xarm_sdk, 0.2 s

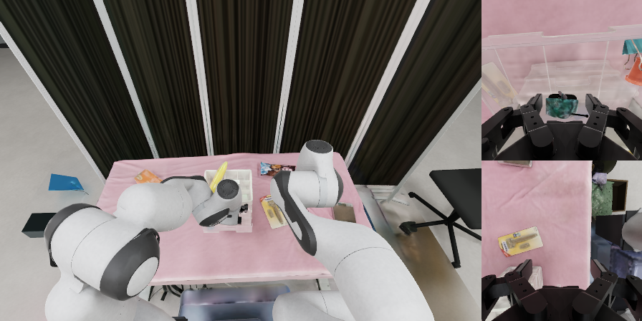R 329 -252 305, 0 2 -100, -100 4 0, 85. L 430 -12 154, 33 -1 -94, 9 100 2, 64. Camera -129 -37 1082, 68 -2 -73, -3 -100 -1
right.set_servo_cartesian([329.0, -252.0, 304.9, 179.7, 0.9, -92.2])
right.set_gripper_position(849)
left.set_servo_cartesian([430.3, -11.5, 153.9, 179.0, 19.3, 174.6])
left.set_gripper_position(642)

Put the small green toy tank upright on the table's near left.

left.set_servo_cartesian([428.3, -13.2, 153.3, 179.9, 20.7, 174.9])
left.set_gripper_position(643)
